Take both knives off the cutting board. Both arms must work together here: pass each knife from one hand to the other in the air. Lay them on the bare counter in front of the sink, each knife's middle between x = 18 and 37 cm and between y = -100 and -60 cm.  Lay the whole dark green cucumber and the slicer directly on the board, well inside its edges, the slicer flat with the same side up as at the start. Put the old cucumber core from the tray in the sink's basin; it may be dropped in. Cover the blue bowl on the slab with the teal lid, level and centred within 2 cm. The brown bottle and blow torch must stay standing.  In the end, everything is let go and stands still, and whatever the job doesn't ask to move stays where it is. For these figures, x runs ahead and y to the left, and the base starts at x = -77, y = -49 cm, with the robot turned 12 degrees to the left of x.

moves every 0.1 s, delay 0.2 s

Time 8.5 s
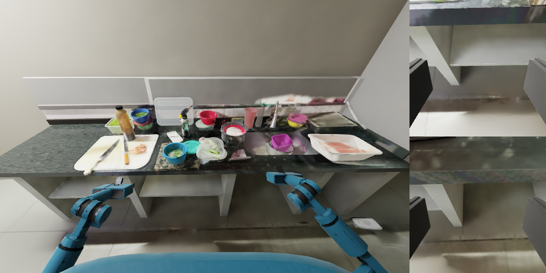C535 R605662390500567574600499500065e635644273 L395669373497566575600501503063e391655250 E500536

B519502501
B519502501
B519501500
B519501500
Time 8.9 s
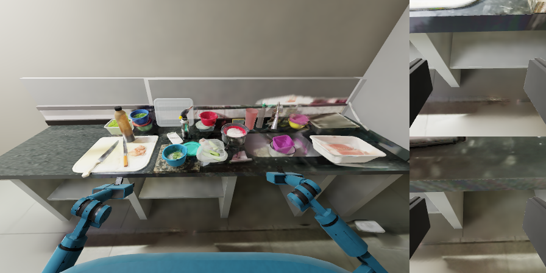C535 R603663388501567574600499500065e633645271 L394670372497566575600501503063e389657249 E500536

B519501501
B519502501
B520502501
B520502501
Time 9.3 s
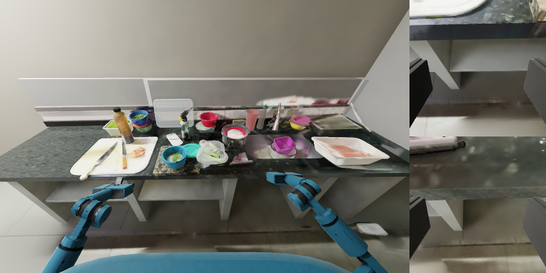C535 R607666389501567574600499499065e636648272 L397673374497566575600501502063e392659252 E500536

B520502500
B519501500
B519501501
B519501501
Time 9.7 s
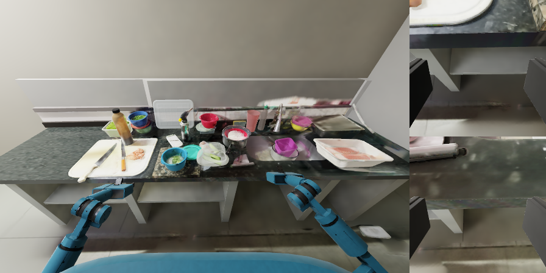C535 R599665386502567574600499498065e627647269 L389672373498566575600501502063e383658251 E500536

B519502501
B519502501
B519502501
B519501501
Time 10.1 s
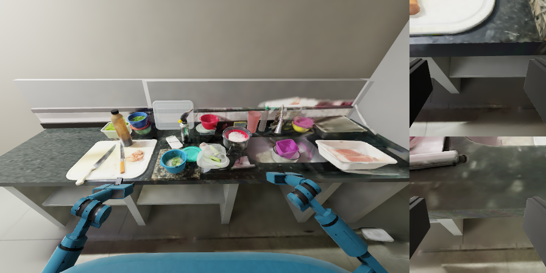C536 R606668383500567574600499500065e636649266 L396674366496566575600501503063e392661243 E500536

B519501501
B519501500
B519502500
B520502501
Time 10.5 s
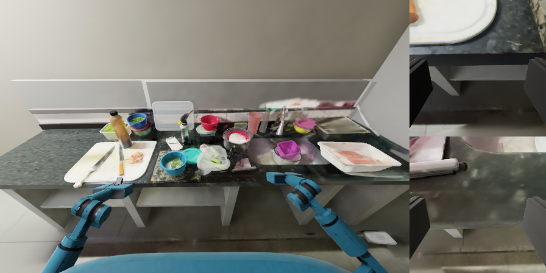C536 R606666386501567574600499500065e636648269 L396673370497566575600501503063e391659247 E500536

B520502501
B520502501
B519501501
B519501501
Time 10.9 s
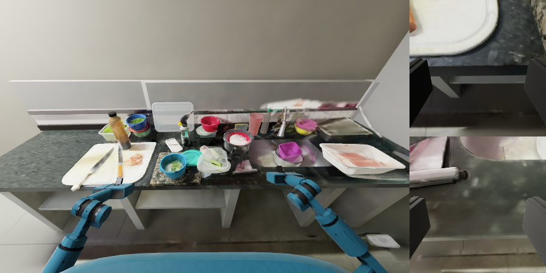C535 R604662387501567574600499499065e633644270 L394669373497566575600501502063e388655250 E500536

B519501500
B519502500
B519502501
B519502501
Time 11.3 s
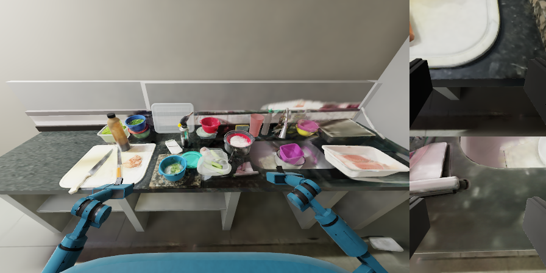C536 R603666385501567574600499500065e633648269 L394673369497566575600501503063e389660247 E500536

B519502501
B519501501
B519501501
B519501501
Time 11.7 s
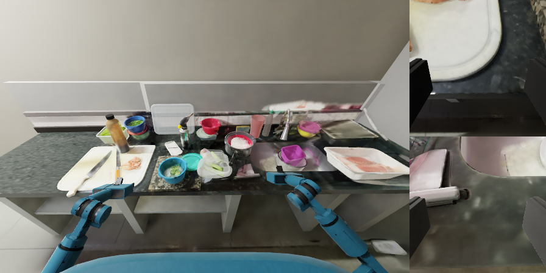C536 R599665387502567574600499499065e627646269 L389671373498566575600501502063e383658250 E500536

B520502501
B520502500
B520502500
B519502501
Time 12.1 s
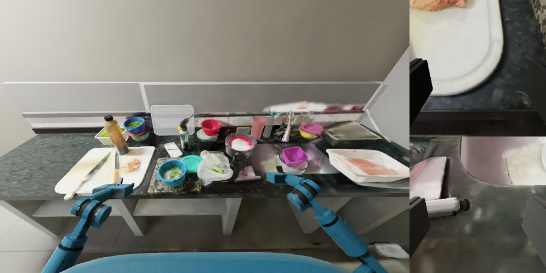C535 R606663388501567574600499500065e636645271 L396670371497566575600501503063e392656248 E500536

B519501501
B519501501
B519501501
B519501501
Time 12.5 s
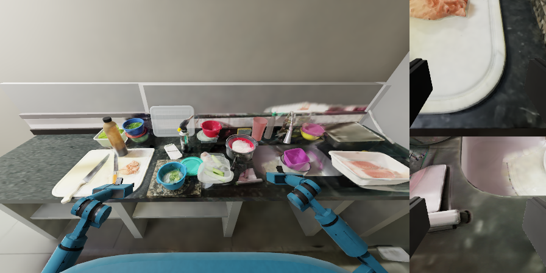C535 R602663387501567574600499500065e633645270 L393670371497566575600501503063e388656248 E500536

B519502500
B519502500
B519502501
B519502501
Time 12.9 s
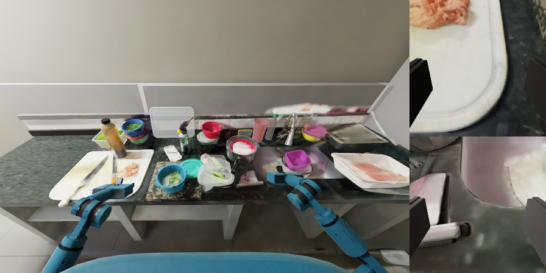C536 R601666387501567574600499500065e630648270 L391673372497566575600501503063e386659249 E500536

B519501501
B515501500
B510501500
B505501500
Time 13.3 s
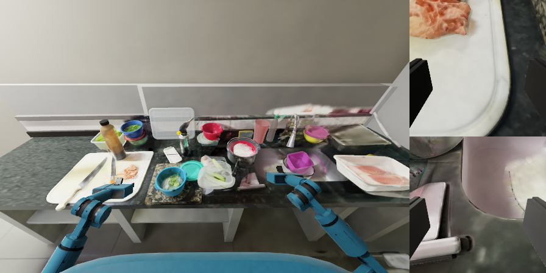C535 R602666387501567574600499499065e631647269 L392672372497566575600501502063e386659249 E500536

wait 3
R499499501500500501500e500499502
R494498501499501503500e498499504
R489496502499503505500e495499507
R483493504500504507500e493498510
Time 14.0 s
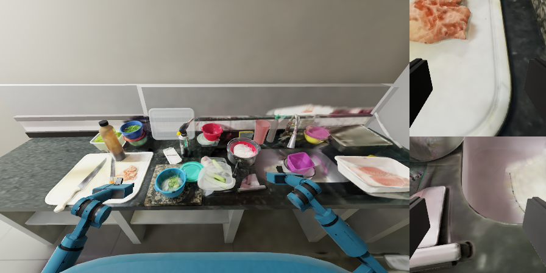C535 R603663387501567574600500499065e633645271 L393670371497566575600501503063e389656249 E500536

R477492504500504509500e490498512
R472491504499505511500e487498515
R467489504498507512500e485496519
R464486505498508513500e484495521
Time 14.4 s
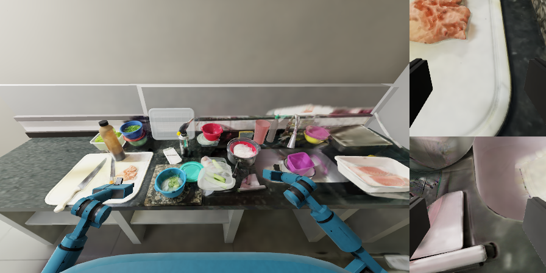C535 R595661388498568573599512492065e629644275 L393670371497566575600501503063e389656249 E500536

R461484504498508514500e482494521
R459482503498508515500e481493522
R457479502498509515500e480492523
R455478501498509515500e478490524
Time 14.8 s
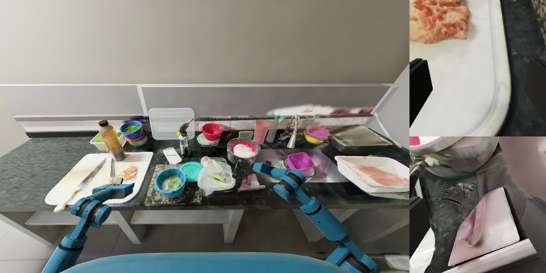C535 R580655390493570571592532478065e622642284 L393670371497566575600501503063e389656249 E500536

R454476500497509516500e477488524
R455475498497510515500e476486525
R455474496497510514500e476485524
R456473494497510514500e475484523
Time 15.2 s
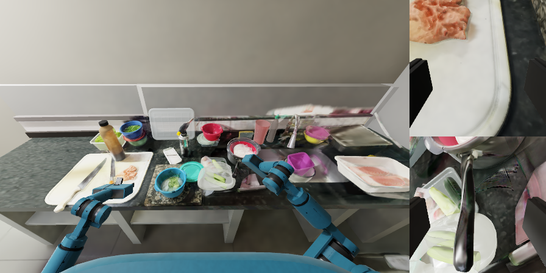C535 R561646389487571569577551462065e612638294 L393670371497566575600501503063e389656249 E500536

R458472493497510514500e475483522
R460472492497510513500e476482521
R463473490497510511500e476481520
R465474489498509511500e477481518
